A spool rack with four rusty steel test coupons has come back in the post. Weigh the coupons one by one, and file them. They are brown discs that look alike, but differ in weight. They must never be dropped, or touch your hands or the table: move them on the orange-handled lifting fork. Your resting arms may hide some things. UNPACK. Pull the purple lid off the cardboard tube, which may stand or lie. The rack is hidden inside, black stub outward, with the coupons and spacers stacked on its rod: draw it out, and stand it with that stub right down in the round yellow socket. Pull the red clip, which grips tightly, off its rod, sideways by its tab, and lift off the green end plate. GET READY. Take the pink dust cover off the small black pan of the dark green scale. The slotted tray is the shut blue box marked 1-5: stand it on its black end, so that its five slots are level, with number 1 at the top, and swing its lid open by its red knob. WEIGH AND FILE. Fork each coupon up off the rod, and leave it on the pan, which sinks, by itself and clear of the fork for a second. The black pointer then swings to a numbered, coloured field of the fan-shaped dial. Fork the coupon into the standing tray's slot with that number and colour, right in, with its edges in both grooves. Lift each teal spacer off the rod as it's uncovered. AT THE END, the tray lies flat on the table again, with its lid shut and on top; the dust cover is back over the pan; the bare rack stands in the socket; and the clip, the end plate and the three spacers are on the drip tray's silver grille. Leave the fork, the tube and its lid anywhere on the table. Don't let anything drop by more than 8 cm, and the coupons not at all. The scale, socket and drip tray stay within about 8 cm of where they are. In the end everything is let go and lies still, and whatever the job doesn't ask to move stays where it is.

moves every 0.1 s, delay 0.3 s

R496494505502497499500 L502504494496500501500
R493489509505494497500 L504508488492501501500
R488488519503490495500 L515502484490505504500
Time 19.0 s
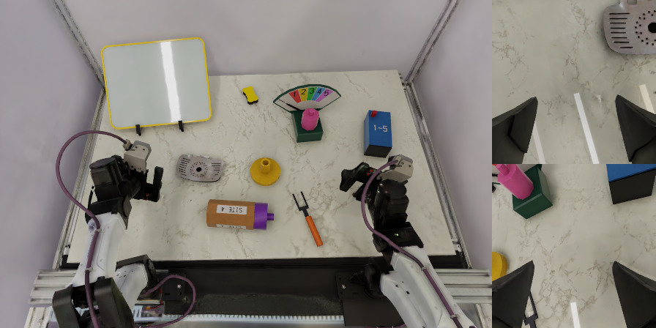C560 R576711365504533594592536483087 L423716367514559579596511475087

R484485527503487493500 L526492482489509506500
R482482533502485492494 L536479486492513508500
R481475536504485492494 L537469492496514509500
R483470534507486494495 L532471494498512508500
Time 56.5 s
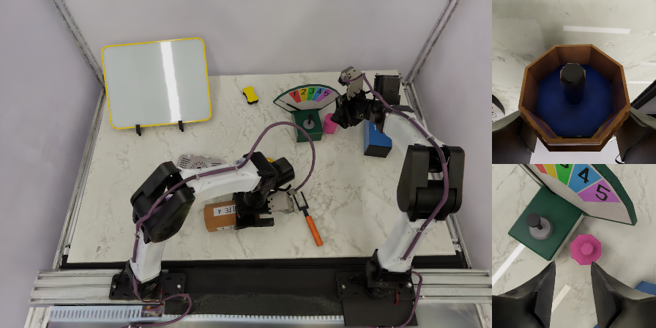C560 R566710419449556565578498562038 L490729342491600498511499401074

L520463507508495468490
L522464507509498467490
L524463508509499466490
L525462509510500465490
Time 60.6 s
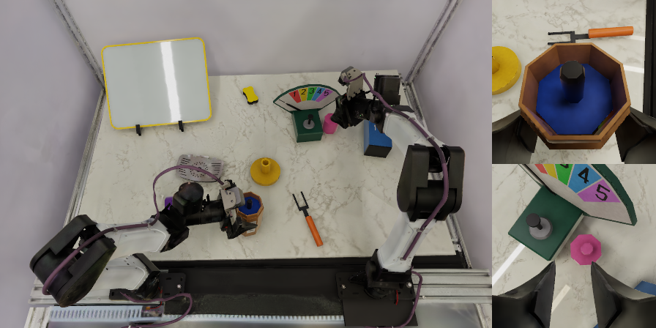C560 R566710419449556565578498562038 L501717340593527523524501403074

L501496502
L501496502
L501496502
L501496502
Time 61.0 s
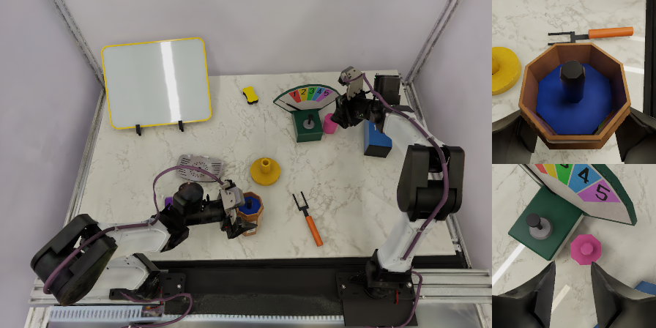C560 R566710419449556565578498562038 L501717340594527523524501403074

L501496502
L501496502
L501496502
L501496502
L501497501
L501496501
L501497501
L501497501
L501497501
L501497501
L501497501
L501497501
R498498499501500501500 L501497501501500499514
R496496498502500501500 L501497501501500499513
R487492487503499503500 L501497501501500499513
R478489475504498504500
R480490475503498504500 L499503499
R474482472505497504500 L495509495496501505500
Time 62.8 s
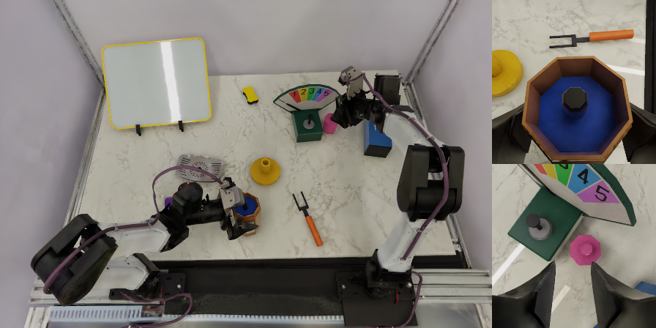C560 R566710419449555566578497562038 L501716341594524524524503403086

R471479473506496505500 L491513492493502509500
R469484465504496505500 L489516489492503512500
R466485461503495505500 L486509489493503511500
R465484461504496505500 L484502488495504510500
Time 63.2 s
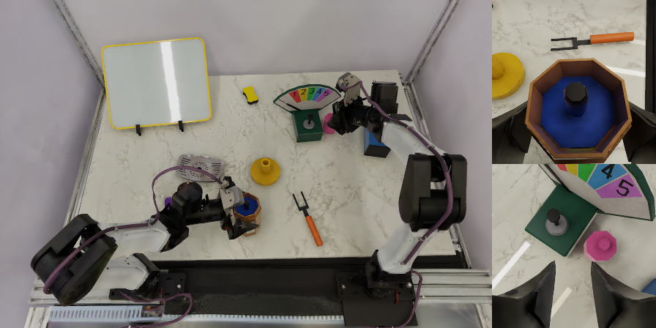C560 R562709412447554566577498563038 L501716341594525524524502403086

R468485462503496505500 L483499488495504510500
R469487462503497505500 L482496487496504509500
R471488463503498505500 L482496485495505510500
R472490464502499505500 L481499484494505510500
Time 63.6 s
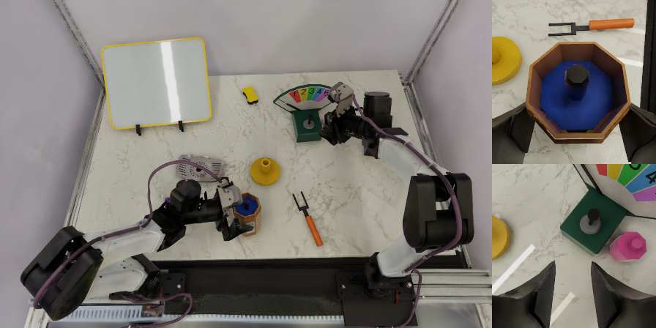C560 R553705401442550564574499567038 L497716340592532524525500403086

R472490463502499505500 L480497482494505510500
R472490464502499505500 L479496480493505510500
R475492465502499505500 L480496479493506510500
R475492464502499505500 L479493478494506507500
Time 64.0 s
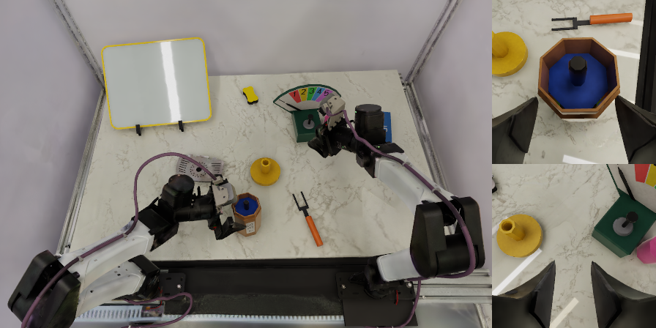C560 R542701388437546562570500571038 L492711339590538523525501403086

R475492465502500504500 L478491477495505505500
R476493466502500504500 L478491476495505503500
R475492466502500504500 L482489481497504501500
R476493467502501505500 L487489487498503500500
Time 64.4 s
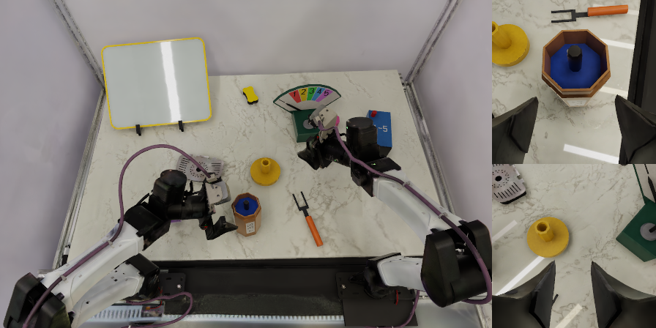C560 R534698377433542561567501574038 L486707337588542523525501403086

R478494469502502504500 L490492491499502500500
R478494468503502505500 L494495491498502500500
R478492469503502505500 L498497491498503500500
R479493471503502505500 L500499491497504500500
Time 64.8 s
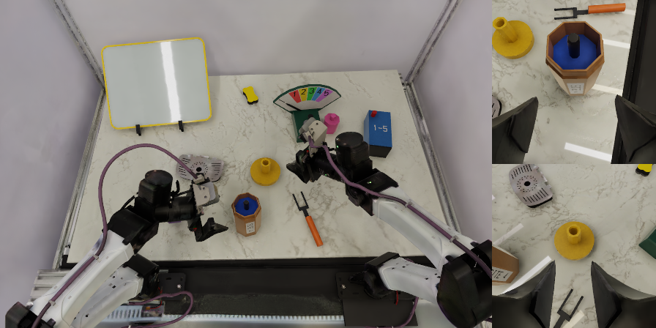C560 R526695368429538559564501577038 L481703335588541525526503404086

R478492471503502505500 L501500491497504501500
R478492471503502506500 L501500491497504501500
R479493472502502505500 L501500492497504501500
R479490473503500507500 L501500493498504500500
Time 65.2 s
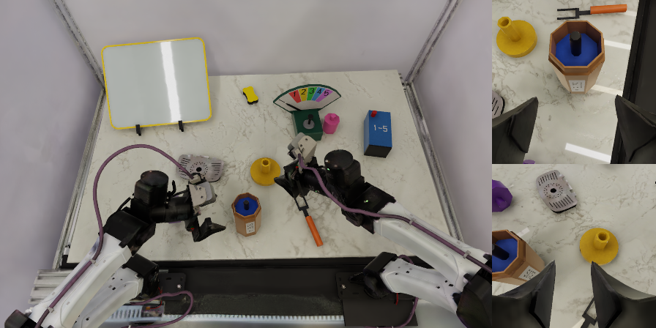C560 R516692355425533557560500580038 L480702335588540526527503404086

R481489477503500507500 L501502494498503500500
R483489480503500507500 L500502496
R485490483502500507500 L500502498
R488492487502500506500
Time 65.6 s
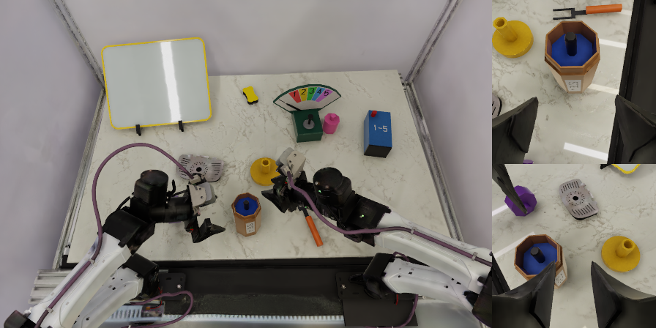C560 R508689345421528554556500583038 L480701333588541523525501403086

R493494493501501505500
R495501496500502503500
R496507498499502501500
R496510497
